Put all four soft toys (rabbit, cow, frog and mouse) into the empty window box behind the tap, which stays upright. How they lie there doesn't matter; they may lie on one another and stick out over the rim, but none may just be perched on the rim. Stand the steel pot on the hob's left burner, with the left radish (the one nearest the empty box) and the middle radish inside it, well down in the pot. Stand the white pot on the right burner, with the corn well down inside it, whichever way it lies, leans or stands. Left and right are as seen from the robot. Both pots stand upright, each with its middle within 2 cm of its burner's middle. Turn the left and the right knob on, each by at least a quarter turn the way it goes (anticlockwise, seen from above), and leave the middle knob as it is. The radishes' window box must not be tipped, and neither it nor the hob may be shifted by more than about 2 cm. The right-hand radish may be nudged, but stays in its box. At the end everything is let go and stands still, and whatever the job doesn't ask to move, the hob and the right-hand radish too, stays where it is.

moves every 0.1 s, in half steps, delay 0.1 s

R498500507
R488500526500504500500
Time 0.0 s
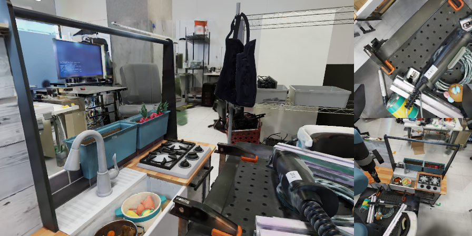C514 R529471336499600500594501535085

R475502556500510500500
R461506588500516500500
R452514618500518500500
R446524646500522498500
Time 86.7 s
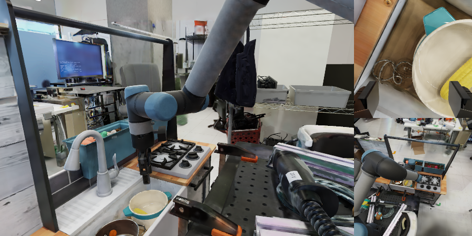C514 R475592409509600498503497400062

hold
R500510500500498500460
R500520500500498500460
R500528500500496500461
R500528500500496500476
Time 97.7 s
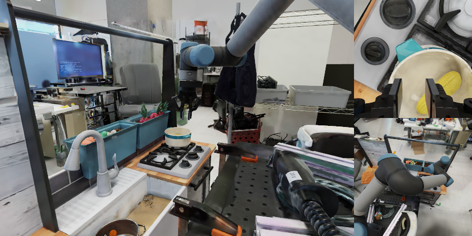C514 R509554471495600499401495489022

R497504497
R497504497
R498502499
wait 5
R483514482500492498500
R436548436500472498500
R376592369497446497500
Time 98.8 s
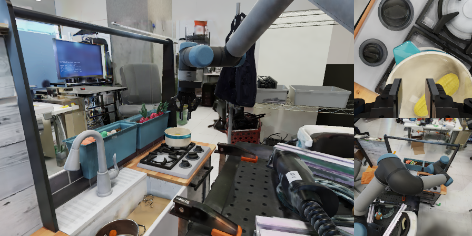C514 R507555468496600499401496486022

R333630297495420495500
R385594350495442495500
R389602318495434495500
R392614278495422495500
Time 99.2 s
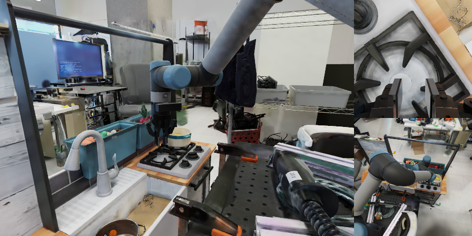C514 R482574439499600495415497448022

R408600301495432497500
R433590302495434497500
R451586302493434496500
R452598263492422494500
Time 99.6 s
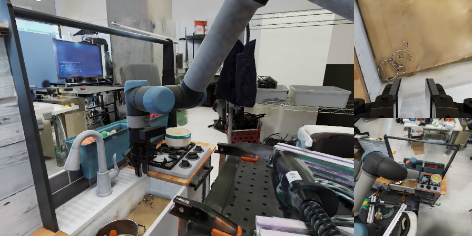C514 R468591404504600493443496418022

R478560349495450497500
R495526431500478498500
R500508484
R502502500
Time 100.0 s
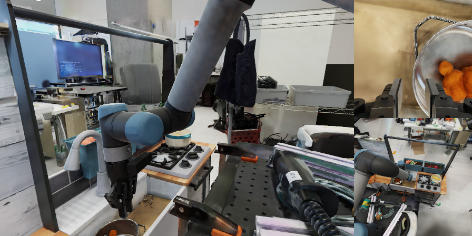C514 R463601378508599492469495405022

hold
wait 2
R502510500
R503518497500500502500
R503526497
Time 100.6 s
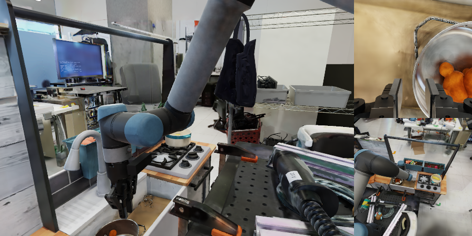C514 R463602378508599492469495405022

R501524498
R502526500
R502524501
R502524501
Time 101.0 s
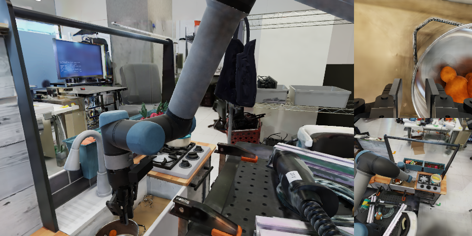C514 R463606378508599492469495405022

R500522502
R500514502
R499506502
R499500502502500501478
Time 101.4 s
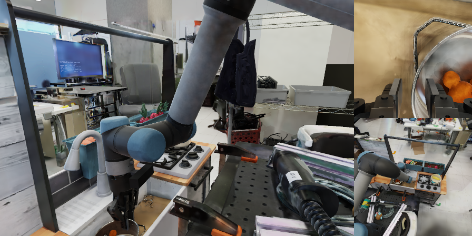C514 R464610377508599492469495405022

R499500502502500501478
R500500502500500500478
R500498502500500500493
R500500502500500500494
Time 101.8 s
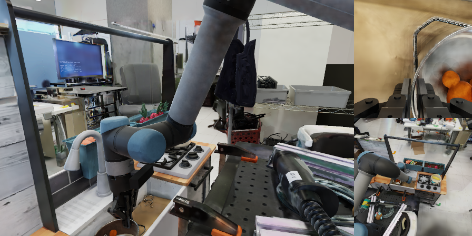C514 R464610377508599493469496405006

R500500502500500500494
hold
hold
hold
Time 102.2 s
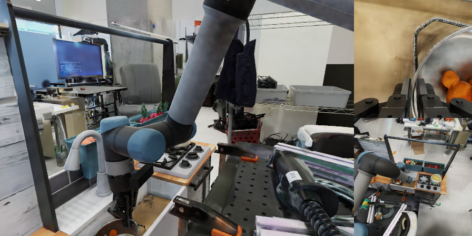C514 R464610377508599493469495405006

hold
R506492499
R511486495
R513474495
R509468496
R504444499
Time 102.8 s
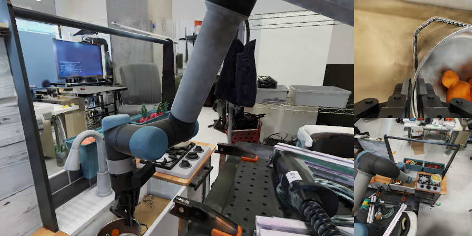C514 R466608376508599492469495405006

R502426500
R501396506
R504384507
R517380525
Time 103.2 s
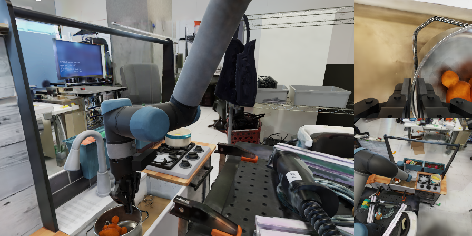C514 R466594376508599492469495405006

R528386538
R541394554
R543398557
R541412554
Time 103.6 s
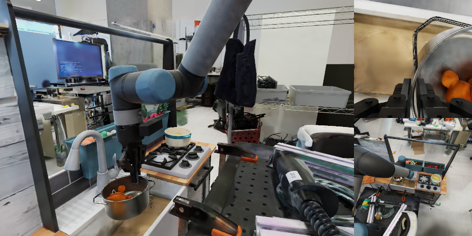C514 R472575383508599492469495405006

R535424547
R519454526
R507476513
R500494500
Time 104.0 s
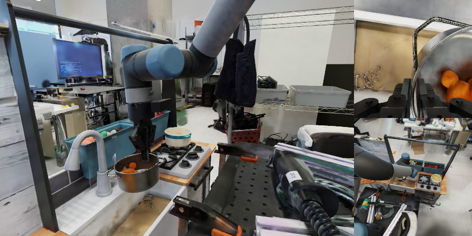C514 R477564390508599492469495405006

R498494500
R498494500
R499492502
R498496500
R500498500
